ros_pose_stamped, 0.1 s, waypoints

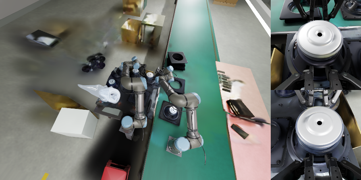R 728 191 142, 0 57 -82, 100 -2 -1, 32. L 730 317 147, 0 -58 -82, -100 1 0, 32. Camera -263 91 1304, 51 19 -84, 37 -93 1
right_pose: {position: {x: 0.7276, y: 0.1910, z: 0.1421}, orientation: {x: -0.681, y: -0.669, z: -0.209, w: 0.212}}
right_gripper: {position: 0.0318}
left_pose: {position: {x: 0.7300, y: 0.3172, z: 0.1469}, orientation: {x: 0.670, y: -0.679, z: 0.213, w: 0.214}}
left_gripper: {position: 0.0318}

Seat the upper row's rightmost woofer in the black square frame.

right_pose: {position: {x: 0.7055, y: 0.1911, z: 0.1479}, orientation: {x: -0.679, y: -0.669, z: -0.214, w: 0.212}}
right_gripper: {position: 0.0322}
left_pose: {position: {x: 0.7064, y: 0.3148, z: 0.1479}, orientation: {x: 0.667, y: -0.681, z: 0.213, w: 0.213}}
left_gripper: {position: 0.0317}
